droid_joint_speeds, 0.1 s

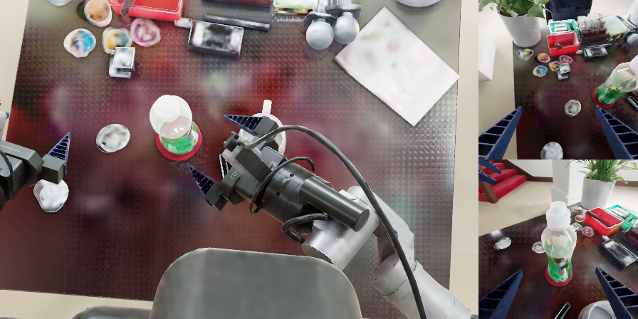R joints -13 -33 40 -119 -36 34 -101, 346 56 184, 49 78 -39, 85 -53 0, 103. L joints 26 37 27 -141 56 59 96, 336 327 248, 77 -20 -61, -25 -97 1, 103. Camera 134 -10 1159, 19 1 -98, 8 -100 0

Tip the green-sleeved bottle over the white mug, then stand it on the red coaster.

done
